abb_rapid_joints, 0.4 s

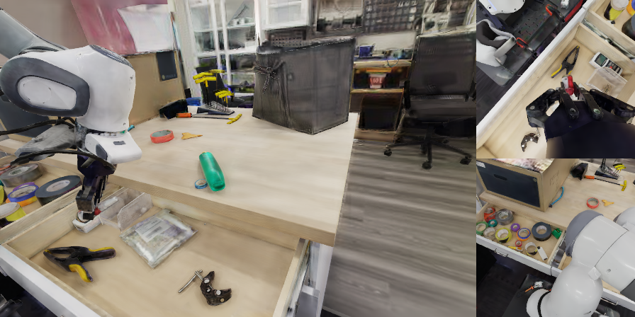R joints -13 12 -14 -132 17 121 13, 392 -148 25, -25 35 -90, 80 60 2, 27. Camera 176 -650 333, 79 42 -45, 43 -90 -9
MoveAbsJ [-12.9,12.3,-13.8,-132.3,17.0,121.4,12.6], vmax, fine, tool0;
g_MoveTo 26.6;

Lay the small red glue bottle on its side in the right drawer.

MoveAbsJ [-24.3,34.7,-15.4,-115.8,20.8,106.0,1.1], vmax, fine, tool0;
g_MoveTo 0.0;
